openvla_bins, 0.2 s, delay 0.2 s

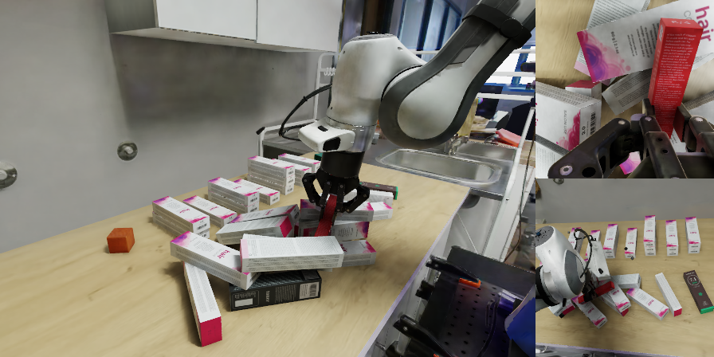R 128 82 608, -9 87 49, 93 25 -27, 22. Camera 365, 2 -94 -35

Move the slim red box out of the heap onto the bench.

122 100 103 122 134 131 0
